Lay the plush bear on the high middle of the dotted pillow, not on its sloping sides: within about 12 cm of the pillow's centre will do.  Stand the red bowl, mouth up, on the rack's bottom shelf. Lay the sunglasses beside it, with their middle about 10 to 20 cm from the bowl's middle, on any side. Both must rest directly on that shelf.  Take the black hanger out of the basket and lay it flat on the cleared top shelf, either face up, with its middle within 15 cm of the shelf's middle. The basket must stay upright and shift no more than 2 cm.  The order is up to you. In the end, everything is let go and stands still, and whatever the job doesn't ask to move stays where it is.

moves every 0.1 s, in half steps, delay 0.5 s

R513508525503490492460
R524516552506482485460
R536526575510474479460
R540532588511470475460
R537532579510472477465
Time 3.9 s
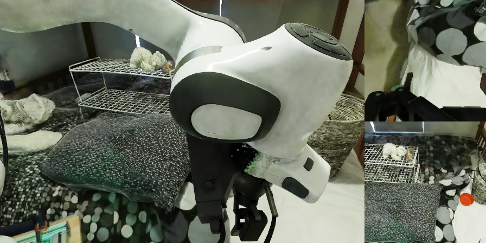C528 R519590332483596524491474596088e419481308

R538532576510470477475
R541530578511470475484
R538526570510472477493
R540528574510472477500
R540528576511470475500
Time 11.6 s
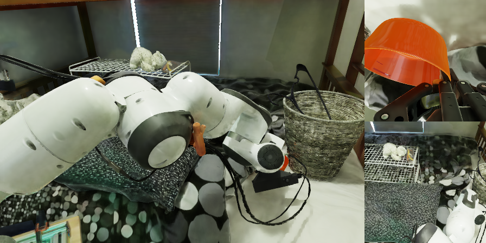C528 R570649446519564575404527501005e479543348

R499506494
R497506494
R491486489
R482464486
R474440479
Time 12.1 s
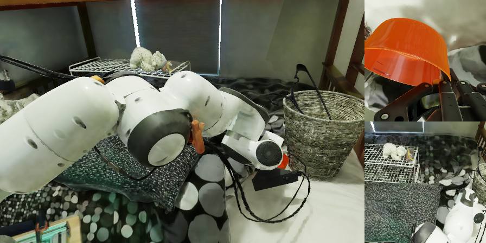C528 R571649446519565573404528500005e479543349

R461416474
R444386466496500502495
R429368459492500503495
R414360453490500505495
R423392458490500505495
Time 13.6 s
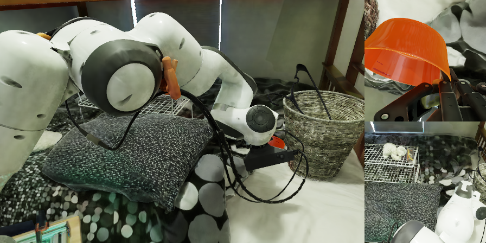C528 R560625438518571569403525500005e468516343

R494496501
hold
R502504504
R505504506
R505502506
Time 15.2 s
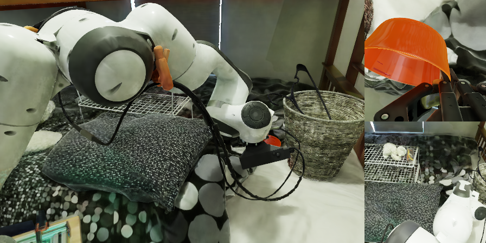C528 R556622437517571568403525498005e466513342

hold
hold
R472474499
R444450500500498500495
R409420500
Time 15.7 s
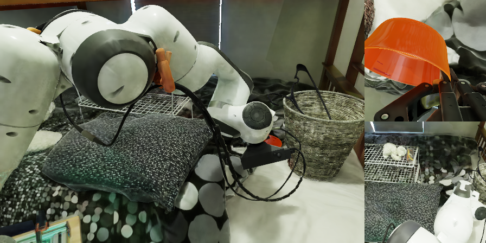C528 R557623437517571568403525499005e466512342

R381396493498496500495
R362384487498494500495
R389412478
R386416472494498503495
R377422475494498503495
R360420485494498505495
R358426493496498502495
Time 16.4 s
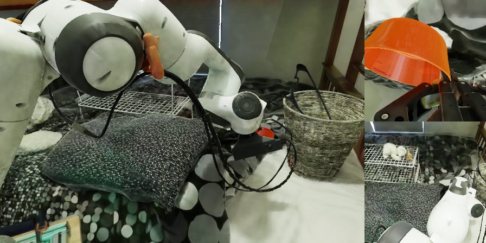C528 R546611442516569571403525497005e460506340

R367436494496498502495
R381448493
R412466485
R419476491
R415480499496500500495
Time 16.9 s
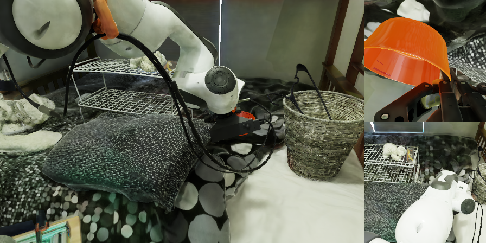C528 R527596444513569571403524495005e445494336

R406480506
R422482504
R418484507498500500495
R419486511
R411490516
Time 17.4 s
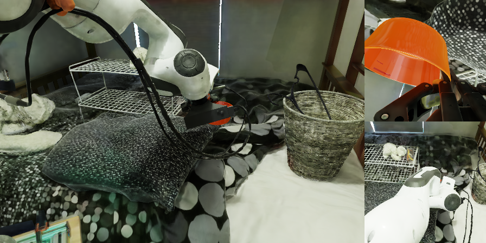C528 R510589447512570571403524493005e434488333

R427492510498500502495
R423494512
R423496516
R418498521
R429498516
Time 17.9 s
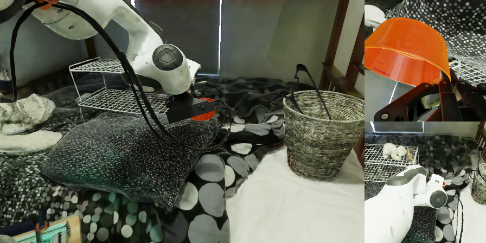C528 R496587453510570571403523491005e428486333

R428502518500500500495
R428504520
R422506527
R438506521
R435506527498498498495
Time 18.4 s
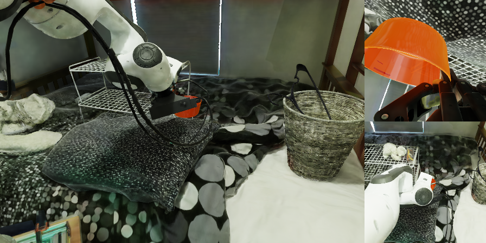C528 R481587459509570571403522490005e425486335

R435506531
R428506540500498500495
R441504535
R440504539
R438506543
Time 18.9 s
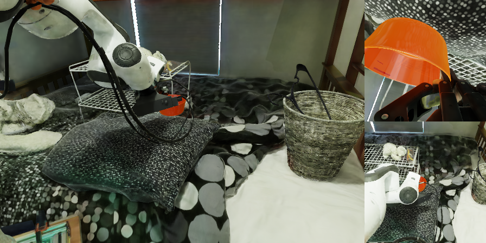C528 R469588464508570571403522489005e423486336

R429506550
R442506542500500502495
R447512550
R454516559
R461520563
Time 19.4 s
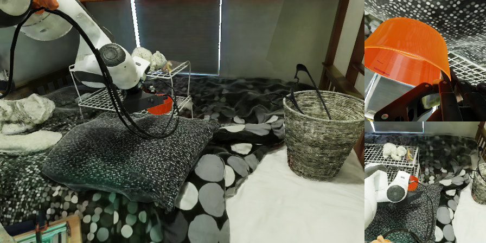C528 R455589471506570571403522487005e423488340

R468528576
R475534585
R489528568
R498532573
R502534578
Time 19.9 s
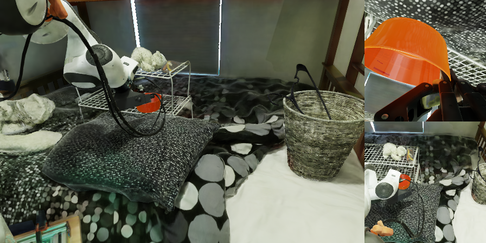C528 R443591479505570571403520487005e423491347

R509524567
R506530576
R504532578
R503526568
R503528564
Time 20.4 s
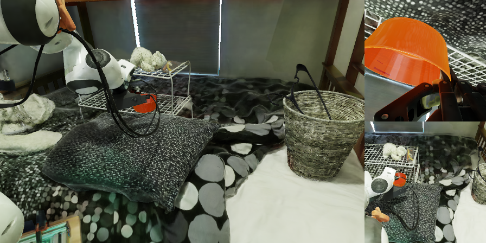C528 R438596490505571571403520487005e420496356

R502526558
R502522552
R501520548
R498518540
R498514534
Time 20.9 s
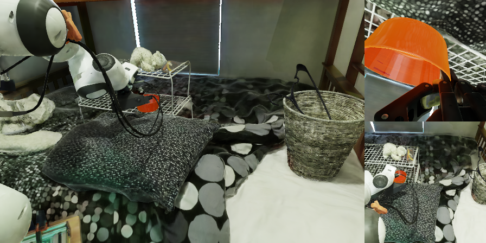C528 R440602502507570571403521489005e418504367

R499510528
R499510524
R499508524
R498510522
R498510520
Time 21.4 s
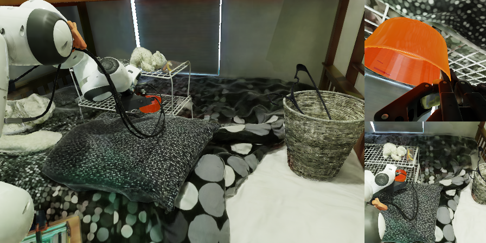C528 R440606509507570571403521489005e416510372

R496508517
R495506513
R495504509498494498525
R495504507498494498525
R496504504498494498523
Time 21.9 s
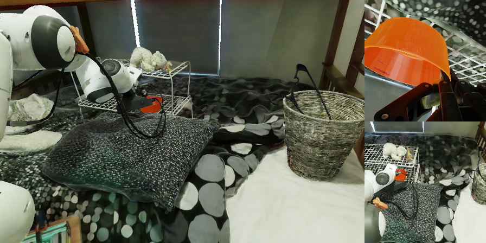C528 R441608512507570571403521489005e416512374

R496504504498494498514
R496502502498496500506
hold
hold
hold
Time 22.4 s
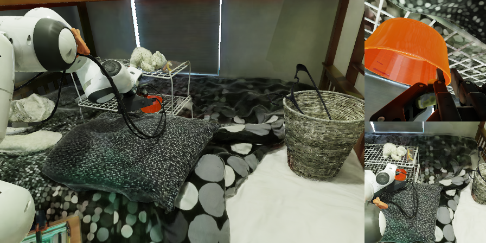C528 R440608513507570572403521489024e416514375

hold
hold
hold
hold
hold
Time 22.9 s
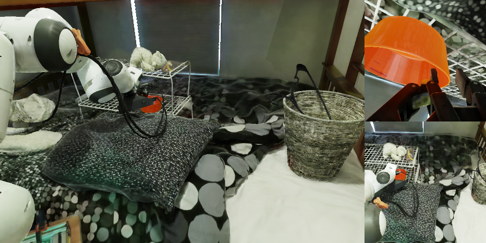C528 R440609514505570571403521487030e416513375

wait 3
R499474474
R497450450
R495420418
R494396388
R496380372494500505524
R496410392494500505524
R496410388491500509522
R498408390485500514513
R504396385482500520500
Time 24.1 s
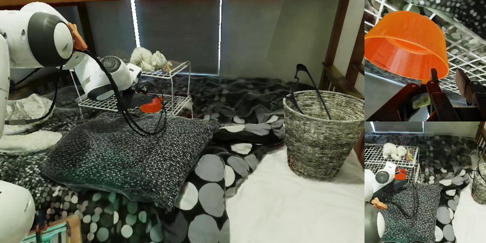C528 R440601510506570572403521487030e415508370

R516380390484502524500
R525372395487502526500
R548378426494506521500
R566386459500508516500
R574418494507510507500
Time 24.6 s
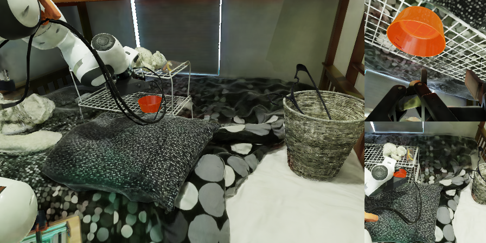C528 R442582496502573568402516486055e413493353

R575442524510510503500
R573460544512510499500
R549478543508506499500
R552480553512506499500
R554480556512506499500
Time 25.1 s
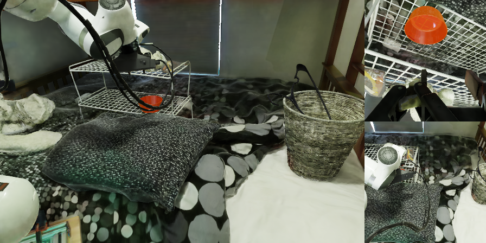C528 R453559484497575566400503491055e416486337

R561476558514506497500
R560476554513504495500
R543482544511502495500
R535484541512502497500
R528484537512502497500
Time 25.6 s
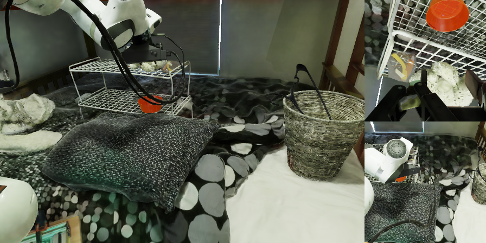C528 R463554488501572570400504497055e417486339

R528484535512502497500
R526486531511502495500
R523488530510502495500
R521488528510500495500
R521488528510500497500
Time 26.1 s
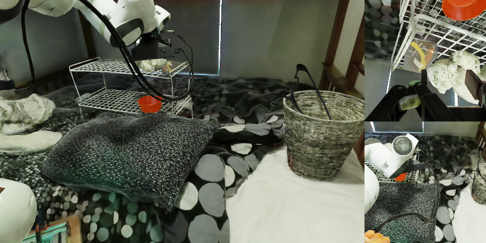C528 R471551495504568573400505501055e419489345

R521488528510502497500
R519490524510500497500
R512492521508500497500
R508494519508500497500
R506494517508500497500
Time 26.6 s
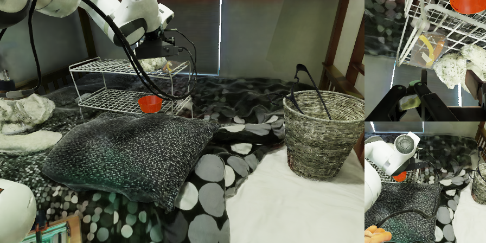C528 R475549497506567574400506503055e419490348

R504494516508500497500
R503494514508500497500
R503496512
R505498508
R502498504
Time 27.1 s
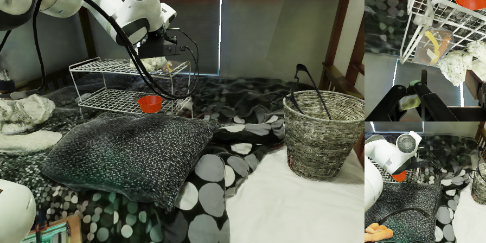C528 R477549498507566575400506504055e420491349

hold
hold
hold
hold
hold
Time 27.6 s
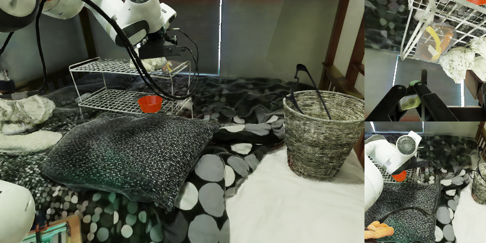C528 R477548500507563577400507504055e420492350

R504514518
R508528535500500498500
R512542553
R515552563500500496500
R516554559
R516554553
R513548543
R510544533502500496500
R507540525
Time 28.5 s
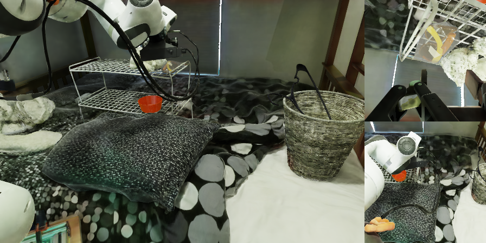C528 R477551504507563577400507503055e421494354

R504536518
R501524512
R501510508
R501500506500498500460
R501494506500498500460
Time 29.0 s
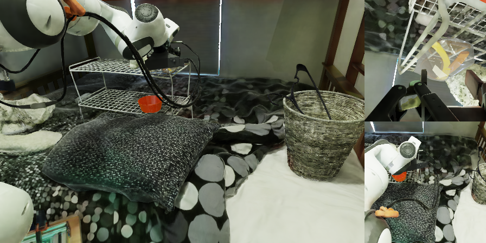C528 R479563512509564577400509504055e423501362

R498496504500498500460
R498498504500498500460
R496502502500498500467
R494510501498498502471
R494508499498498502471
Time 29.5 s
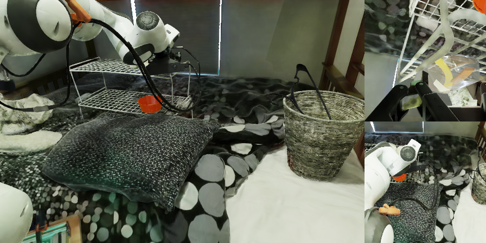C528 R480566513509563577401510504043e423503364

R494508499498500502471
R494508499
R496508498
R496508498
R496508498
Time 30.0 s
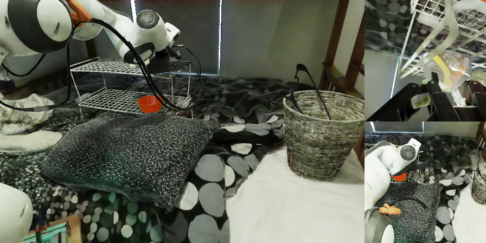C528 R480564513509562578401510504029e424503364

R495488492
R495468487
R500448466
R508426447
R519412419
R527408396
R520428407
R512452426
R505472449
R502486466
R503488474497500494490
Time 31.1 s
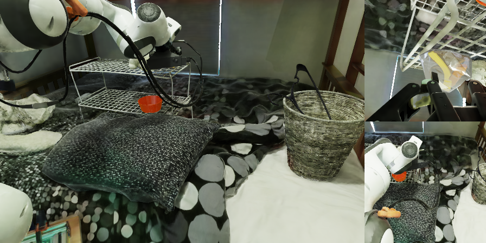C528 R482557509508562578400508503029e423499360

R504484477497500494490
R504480479
R504482483
R503488490
R500496496
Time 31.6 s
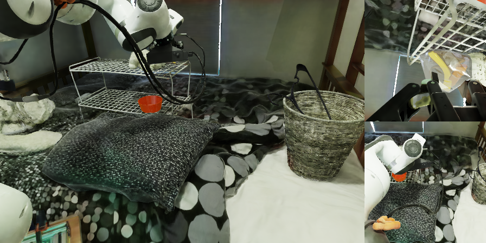C528 R483553502507563577400508503029e423494353

hold
R499504506
R501504506
R505502506
R507500505
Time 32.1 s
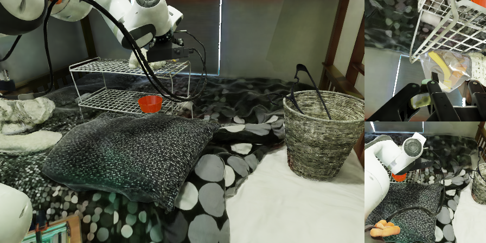C528 R484550499509563577401510503029e423493351

R507500505
R505500508
R503500508
R503500508
R503500508
R503498508
R503498506
R503498506
hold
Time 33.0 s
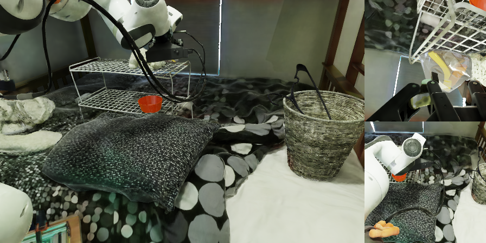C528 R483551499508564577400509503029e422493351

hold
hold
hold
hold
R487500469496500502490
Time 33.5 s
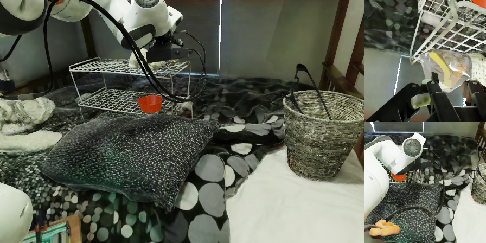C528 R483551499509563577401510504029e422493351

R476500442492502505490
R470500429490502505490
R460498406487502505490
R452498391485502508490
R445500379483502510490
R450504393485500510490
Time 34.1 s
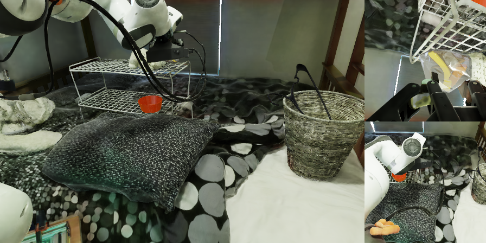C528 R483551499509564576401509504029e422492350

R446508389485500510490
R443512385483500510490
R438516378481500512490
R444514395485500512490
R435520400485498512490
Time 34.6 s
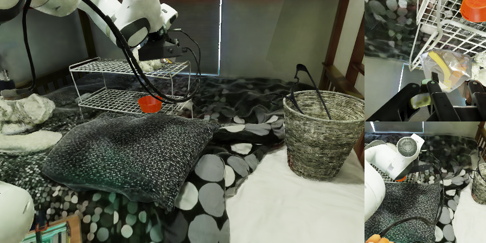C528 R479549487511569572401508507029e420487340

R426530407485498512490
R413538407483498510490
R428532425487498509490
R426540446491496507490
R426550464493496507490
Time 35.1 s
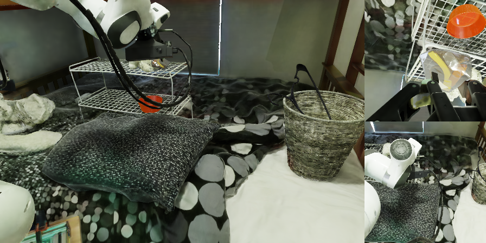C528 R473550475510574567401505509029e418483329

R419562477492496505490
R434550483494496503490
R440550501
R445554514500496500490
R443562528
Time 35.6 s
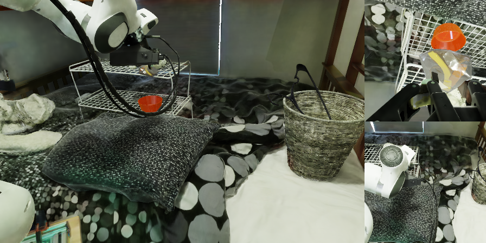C528 R461556466506578562400501508029e417482321

R452556525
R451558529502498502490
R449558534504496502490
R444560540504496504490
R453550533
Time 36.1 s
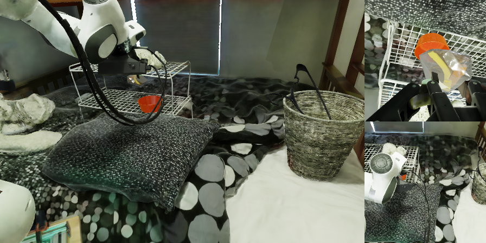C528 R449565468504579561400501506029e415482323

R456550539502496500490
R459550545504496500490
R453556553506496499490
R461548545504496502490
R465550552506496499490
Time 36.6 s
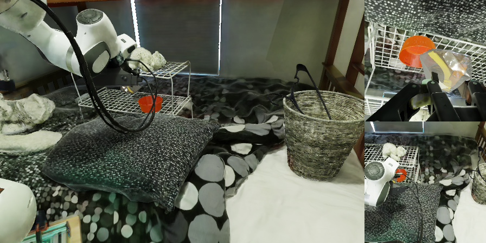C528 R439575475503578562400500504029e414484332

R470550560508498499490
R474546559508498499490
R477550569508500499490
R482552574510502499490
R493540561508502499490
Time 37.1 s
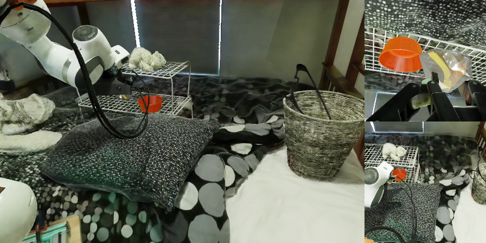C528 R431584483502577564400500503029e413488343

R495540567510502499490
R498540573512504499490
R501530560510504499490
R501536566512504501490
R500538574514506500490
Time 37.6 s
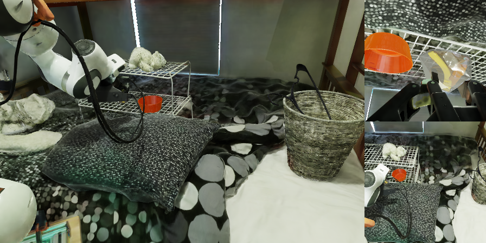C528 R425591493503573568400500503029e412494354

R503530562512504501490
R504534570512506501490
R502536572512506501490
R503528564512506501490
R501530560510504501490
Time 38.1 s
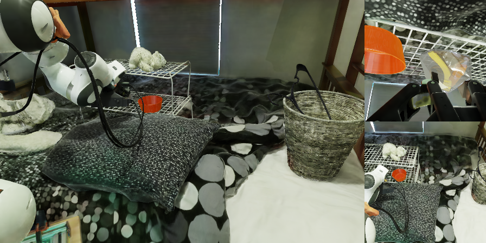C528 R423598506505568573400501506029e413503366

R500528552508504501490
R501522542506502499490
R500518536
R501516532
R503516528
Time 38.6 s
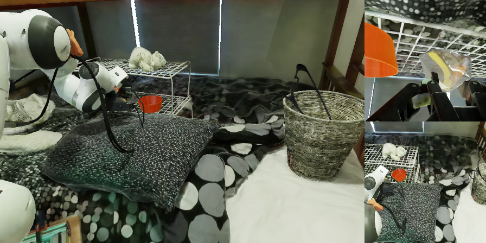C528 R423604516507563578400501509029e413513375

R504512520
R506514517
R506514515
R504514516
R504516516
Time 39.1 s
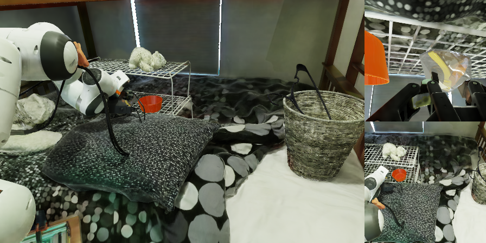C528 R423608523508560579400500509029e413520380

R501514512
R501510508
R500508504
R502508502496500502533
R502508500496500502533
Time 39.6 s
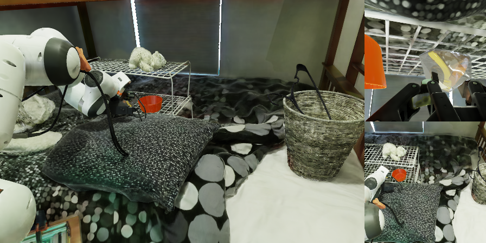C528 R423610526508560580400501510029e412524382

R502508498496500502533
R500506498496500500525
R500502498498500500516
R498500498500500500508
hold
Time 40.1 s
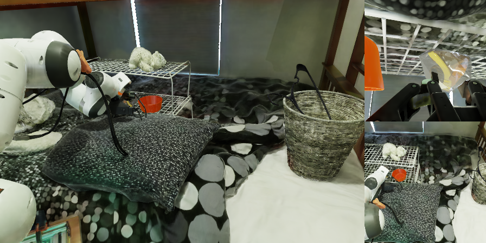C528 R423610527508559580400501510038e412525383

hold
hold
hold
hold
hold
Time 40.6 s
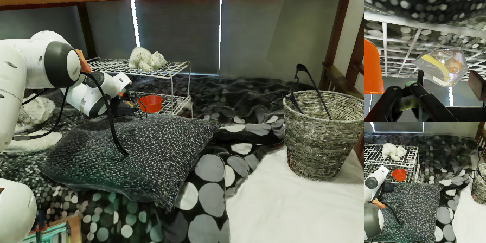C528 R423611527508560579400500510063e412525383

hold
hold
R504498500
R504498500
R504498500
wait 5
